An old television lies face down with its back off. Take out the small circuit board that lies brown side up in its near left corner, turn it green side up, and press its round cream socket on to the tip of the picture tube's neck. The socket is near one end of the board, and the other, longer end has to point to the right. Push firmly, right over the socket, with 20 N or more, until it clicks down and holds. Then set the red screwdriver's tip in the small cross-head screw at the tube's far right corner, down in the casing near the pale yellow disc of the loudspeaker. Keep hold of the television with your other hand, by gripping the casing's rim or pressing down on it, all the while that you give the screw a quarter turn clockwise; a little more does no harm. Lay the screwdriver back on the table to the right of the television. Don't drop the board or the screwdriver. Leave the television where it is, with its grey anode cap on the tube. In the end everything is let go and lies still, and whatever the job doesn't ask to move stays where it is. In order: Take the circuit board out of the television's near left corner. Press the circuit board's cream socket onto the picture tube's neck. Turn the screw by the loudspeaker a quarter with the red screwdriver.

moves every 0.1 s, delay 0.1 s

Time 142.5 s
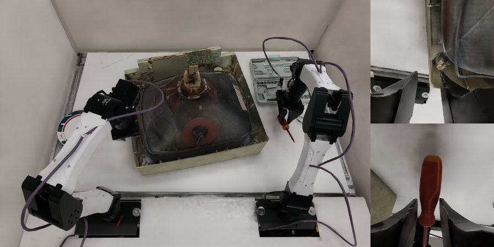C561 R595728377488598484599512501030 L450694347493594532598501519034

R498510504505499504490
R498510508506499504490 L500501501
R498509510507499504490 L501501501
R498509512507499504490
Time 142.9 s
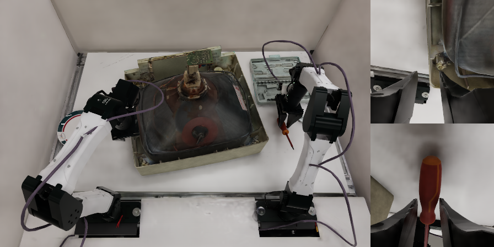C561 R595730374488597481599512500030 L449694347493594532598501519034

R498511513508499504490
R498513513508499504490
R498512514508499503490
R499508515508499503490
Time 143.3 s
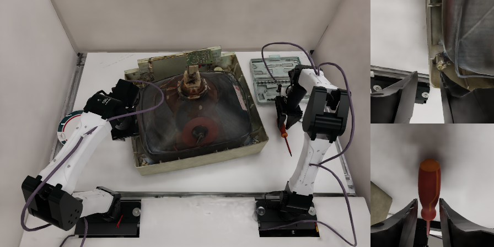C561 R595733374487597481599513500029 L449694347493594532598501519034

R499504515508499503490
R499502514508499503490
R499501514509499503490
R499501514508499503490
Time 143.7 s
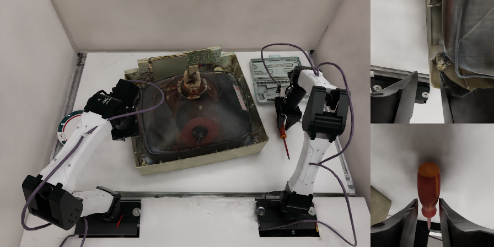C561 R595734375487597481599513501029 L450694347493595532598501519034

R499501512508499503490
R499500511507499502490
R499500510506499501490
R499499510506500500490
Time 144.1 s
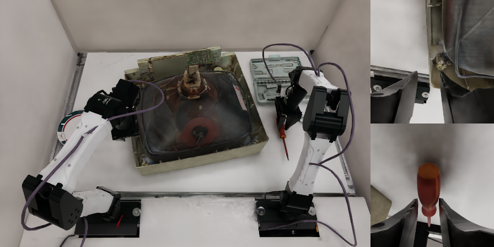C561 R595734375484597482599516501029 L450694347493595532598501519034

R500499510505500500490
R500499510505500499490
R500499510505500499523
R500499510505500499523
R501499510505500499521
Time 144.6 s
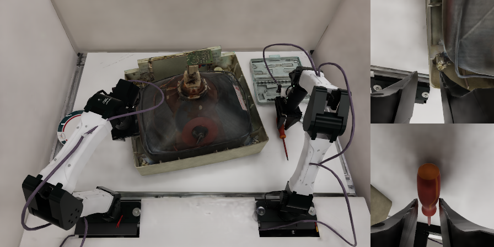C561 R595735377485598486599516502048 L450694347493595532598501519034

R500497502
R499495497
R499495495
R499495495
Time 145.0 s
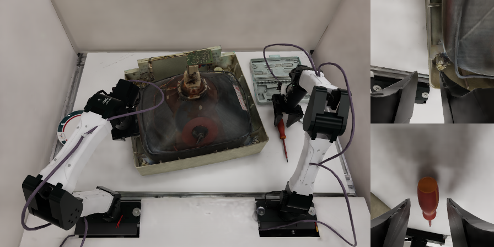C561 R595736379485598489599515502050 L450694347493594532598501519034

R499495495
R499495495
R501487497
R502479500
R505464504
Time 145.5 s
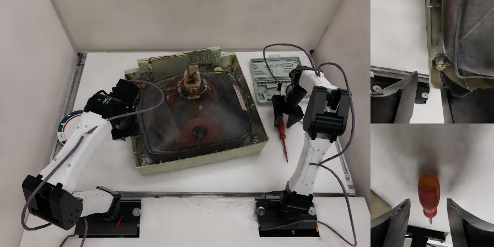C561 R595734377484598486599516502050 L450694347493594532598501519034

R508451509
R511443508
R512441504
R511450499
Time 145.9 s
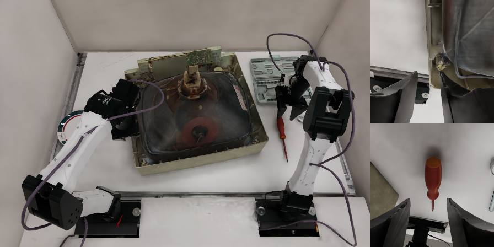C561 R596720382485598490599515503050 L450694347493594532598501519034

R511459495
R508476493496500500500
R506489492496500500500
R506499494496500500500
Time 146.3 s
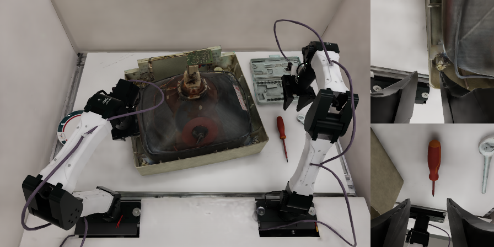C561 R597709382485598490599516502050 L450694347493594532598501519034

R506502497
R507503499
R507503501
R506503502
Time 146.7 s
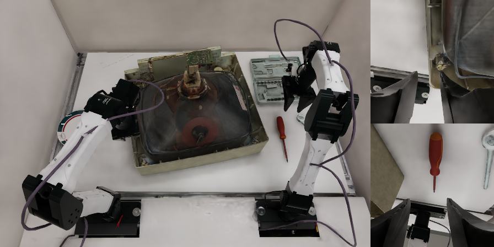C561 R598709380484598488599516502050 L450694347493594532598501519034

R505504502
R503505501
R501505500
R501504500
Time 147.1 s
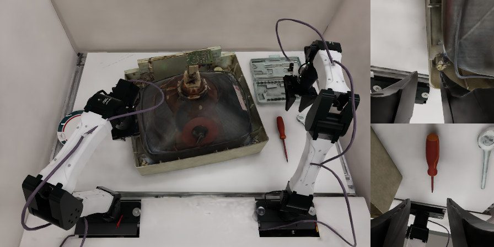C561 R599709381485598488599516502050 L450694347493594532598501519034

hold
hold
hold
hold
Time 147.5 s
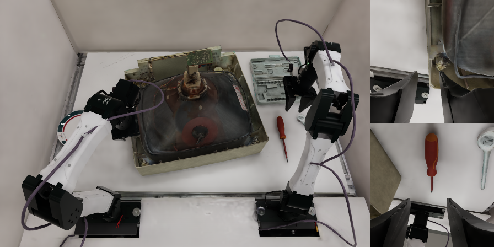C561 R599710381485598487599515502050 L450694347493594532598501519034

hold
hold
hold
hold
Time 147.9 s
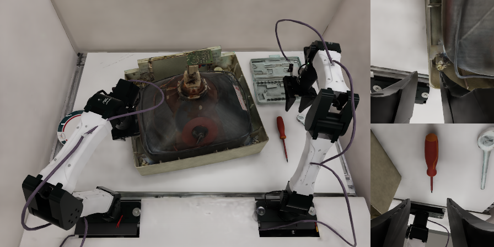C561 R599710381485598487599515502050 L450694347493594532598501519034

hold
hold
hold
hold
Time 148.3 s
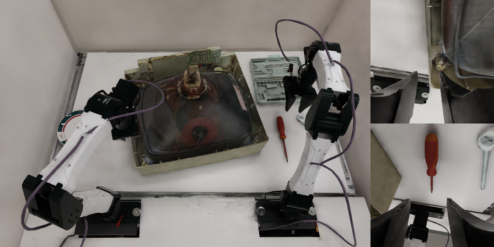C561 R599710381485598487599515502050 L450694347493594532598501519034

hold
hold
hold
hold
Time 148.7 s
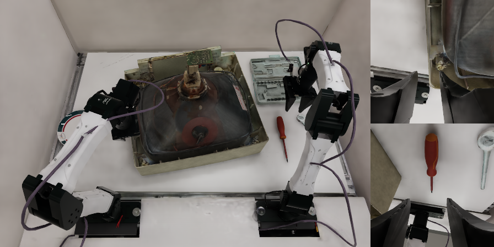C561 R599710381485598487599515502050 L450694347493594532598501519034

done
